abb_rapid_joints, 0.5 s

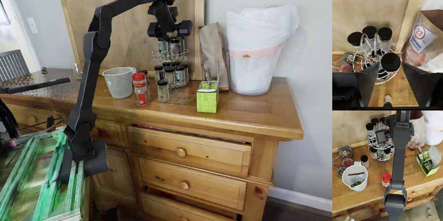R joints 23 117 133 -65 -16 -17, 450 247 230, 46 50 -73, 73 -69 -1, 53. Camera 134 -593 347, 25 85 -46, 94 -32 -9
MoveAbsJ [23.5,117.0,132.8,-65.2,-16.0,-16.9], vmax, fine, tool0;
g_MoveTo 53.5;

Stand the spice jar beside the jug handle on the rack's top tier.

MoveAbsJ [22.9,115.2,133.2,-67.2,-16.2,-17.4], vmax, fine, tool0;
g_MoveTo 52.9;
